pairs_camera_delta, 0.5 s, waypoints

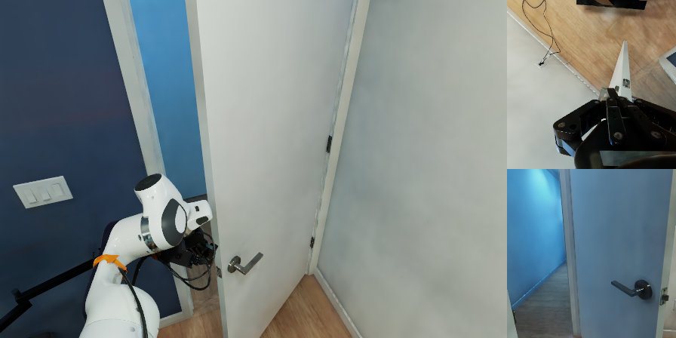R -133 274 935, 33 71 62, -86 -4 51, 1. Camera 1923, 0 -80 -59

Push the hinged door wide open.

position x=-75 y=-85 z=+107 rotation rx=-4.4 ry=+7.1 rz=-34.7 grip=-1
